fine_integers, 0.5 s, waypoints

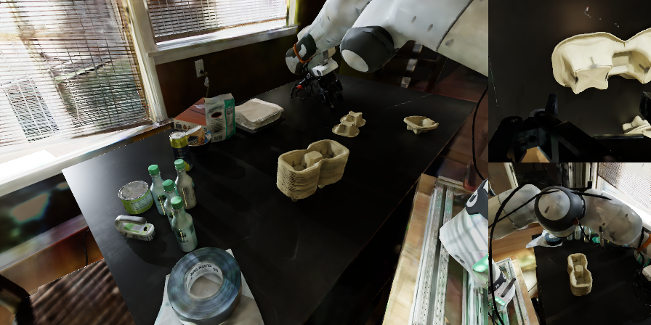R 468 -517 113, -48 -15 -86, 1 -99 16, 83. Camera 199 506 540, 50 -64 -58, -80 -59 -4
46803,-51731,11254,28900,-382,-7426,8308

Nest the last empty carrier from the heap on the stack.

42316,-53690,2643,28669,-251,-7501,8270
